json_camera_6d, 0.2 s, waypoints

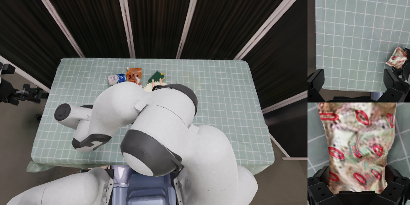R -346 154 825, -1 36 93, -41 85 -34, 79. L -534 -1 590, 0 37 93, 100 -6 3, 85. Camera 847, 1 -37 -93
{"right": {"position": [-0.346, 0.154, 0.825], "rotation": [0.914, 0.382, -0.136, -0.405, 0.850, -0.337], "gripper": 0.079}, "left": {"position": [-0.534, -0.001, 0.590], "rotation": [-0.066, -0.926, 0.371, 0.998, -0.059, 0.029], "gripper": 0.085}}

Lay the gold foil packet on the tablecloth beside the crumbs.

{"right": {"position": [-0.344, 0.153, 0.821], "rotation": [0.919, 0.372, -0.133, -0.395, 0.856, -0.333], "gripper": 0.039}, "left": {"position": [-0.534, -0.001, 0.589], "rotation": [-0.064, -0.926, 0.373, 0.998, -0.058, 0.028], "gripper": 0.085}}
